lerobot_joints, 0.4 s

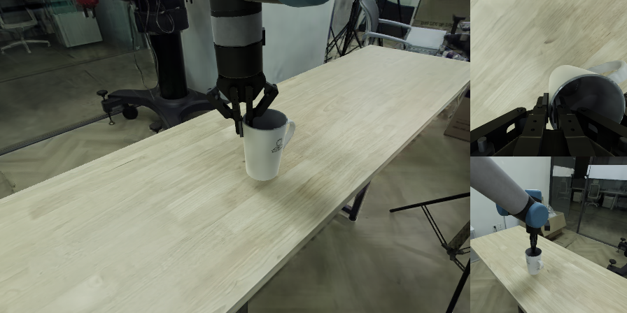R joints -189 -65 106 -130 -93 38, 578 31 150, -4 -4 -100, -73 -68 5, 6. Camera 281 348 408, 57 -56 -60, -71 -70 -3
{"j1.pos": -189.3, "j2.pos": -64.9, "j3.pos": 106.4, "j4.pos": -129.6, "j5.pos": -92.5, "j6.pos": 38.0, "grip.pos": 7}

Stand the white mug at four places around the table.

{"j1.pos": -200.1, "j2.pos": -61.8, "j3.pos": 101.1, "j4.pos": -128.0, "j5.pos": -93.2, "j6.pos": 22.5, "grip.pos": 0}
